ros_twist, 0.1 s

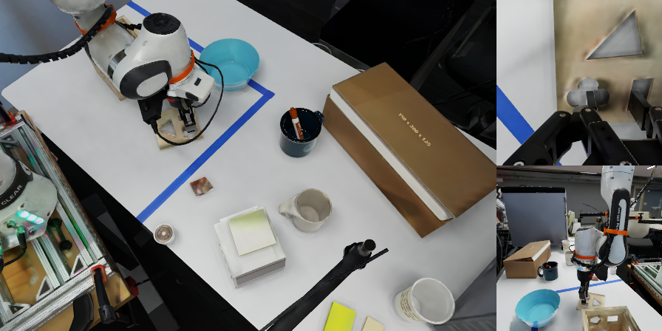R 430 -3 14, 0 0 -100, 31 95 0, 40. Camera 219 -544 842, 28 36 -89, 79 -61 0

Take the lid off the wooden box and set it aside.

twist: {linear: {x: 0.000, y: 0.000, z: 0.000}, angular: {x: 0.00, y: 0.00, z: 0.00}}
gripper: {position: 0.040}
